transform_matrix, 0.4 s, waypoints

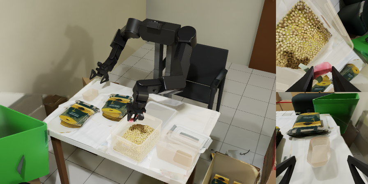R 240 -397 109, 95 -8 -32, -9 -100 0, 99. L 616 118 207, 21 -25 -94, 66 -68 33, 34. Camera 1718 748 1263, -73 -39 -56, -47 88 0
right matrix: 0.315 -0.086 0.945 0.240 -0.027 -0.996 -0.082 -0.397 0.949 0.000 -0.316 0.109; gripper: 0.099
left matrix: 0.722 0.659 0.209 0.616 0.691 -0.677 -0.252 0.118 -0.025 0.327 -0.945 0.207; gripper: 0.034

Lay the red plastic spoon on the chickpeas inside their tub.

right gripper: 0.100
left matrix: 0.739 0.655 0.159 0.615 0.672 -0.698 -0.247 0.094 -0.051 0.290 -0.956 0.146; gripper: 0.028
